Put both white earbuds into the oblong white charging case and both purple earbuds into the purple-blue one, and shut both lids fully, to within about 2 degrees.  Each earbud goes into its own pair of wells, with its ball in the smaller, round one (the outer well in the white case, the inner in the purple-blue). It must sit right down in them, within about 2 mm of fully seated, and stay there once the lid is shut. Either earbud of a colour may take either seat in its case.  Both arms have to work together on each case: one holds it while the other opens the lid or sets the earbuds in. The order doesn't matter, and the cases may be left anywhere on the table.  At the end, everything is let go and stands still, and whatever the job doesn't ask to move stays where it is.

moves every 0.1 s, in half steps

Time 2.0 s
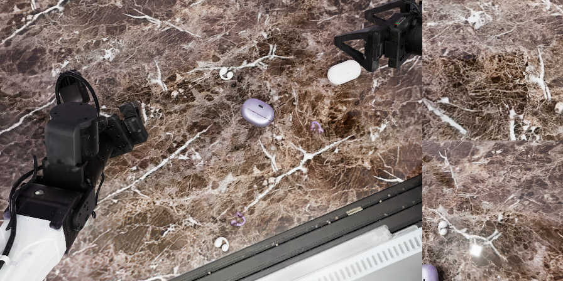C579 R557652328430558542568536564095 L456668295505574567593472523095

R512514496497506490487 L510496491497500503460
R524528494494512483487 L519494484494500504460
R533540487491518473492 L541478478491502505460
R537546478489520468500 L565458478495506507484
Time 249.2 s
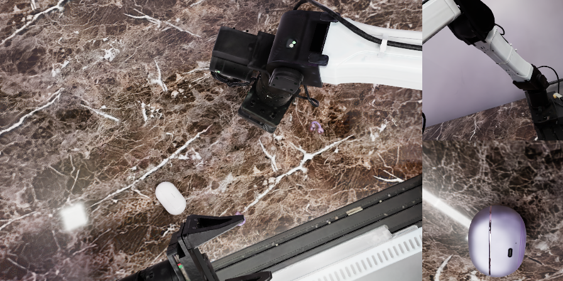C579 R523673299498600499551501586068 L513630241591481538542531415082

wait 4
R490512504500502504500
R481524510501506507500
R483544510501506507500
R490558509501508503500
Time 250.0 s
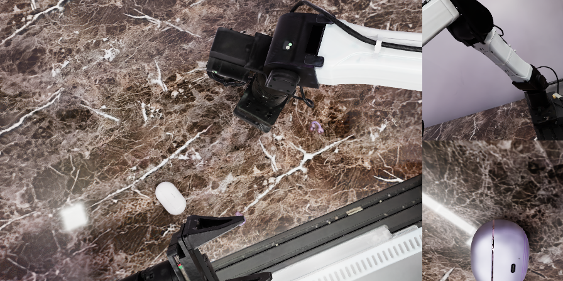C579 R521676300496600500551502586068 L513630241591481537542531414082

R501562509501508498500
R503546508501508498500
R504536506500508500500
R506530502500506500500
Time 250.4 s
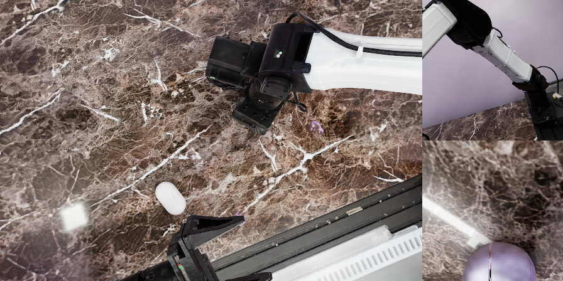C579 R521683301497600500552502586068 L513630241591481537542531414082

R508528501498506499500
R511530500499506497500
R511530500498506495500
R511524500498506495500
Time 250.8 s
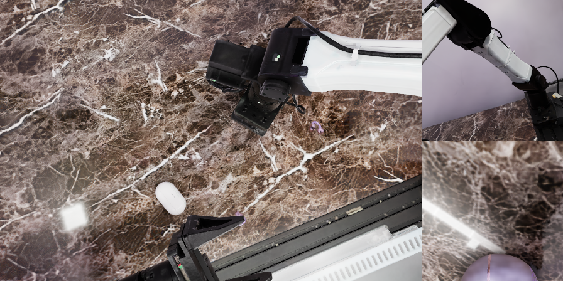C579 R521686301497600500552502586068 L513630241591481537542531414082

R511522500499504497500
R511518500
R513514501499504497500
R515508500498504495500
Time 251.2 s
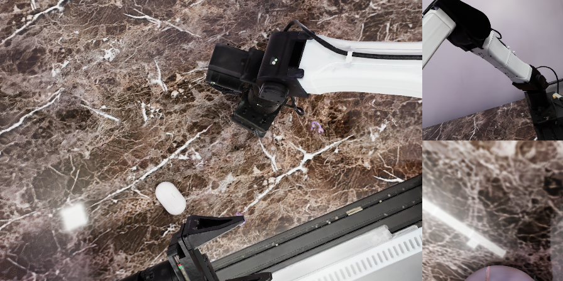C579 R521688301497600500552501585068 L513630241591481537542531414082

R513506501500504496500
R513506501500504496500
R511504500
R511504500
R511504500497504497495
R511504500497504497495
R511504500499504497491
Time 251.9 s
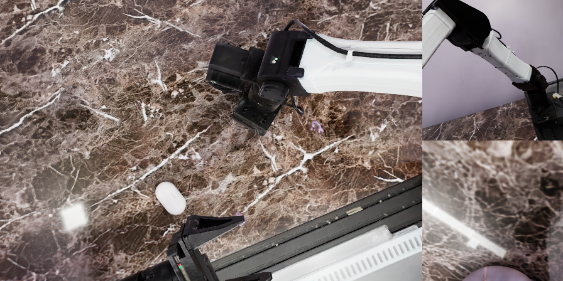C579 R521688301497600500552501585062 L513630241591481537542531414082

R510504497499504497491
R510504497499502497491
R505502498499502497491
R503500499500500500491
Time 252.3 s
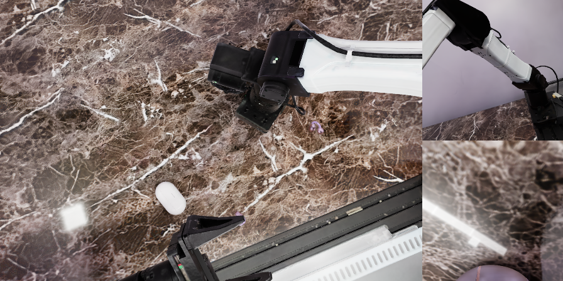C579 R522689301498600500554501584050 L513630241591481537542530414082

R503498499500500500491
R501498498500500500491
R501500498500500500495
R501500498500500500495
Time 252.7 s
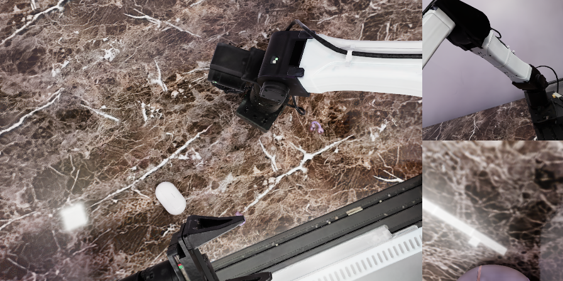C579 R522689301498600500554501584048 L513630241591481537542530414082

R501500498500500500495
R501500498500500500506
hold
hold
R505492498 L503496510495490496500
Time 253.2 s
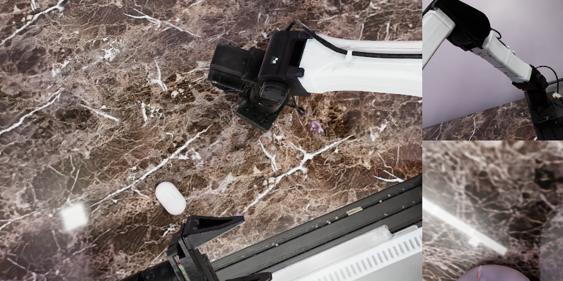C579 R522689301498600500554501584048 L513630241591481538542530414082

R508484497496500499500 L505492519490482494500
R508462486490502503500 L517484522482476486500
R508442475484502507500 L523476529477470482500
R503422460475502520500 L527470528477472482500
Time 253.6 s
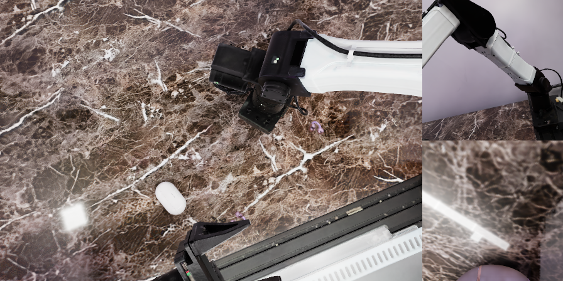C579 R524688299500600496554504584048 L516629240588480544548524416082

R493404452469504535500 L525470529479476483500
R487394445464506546500 L518478520487486488500
R480392442463506554500 L516488509492498493500
R474398440462506558500 L512494507
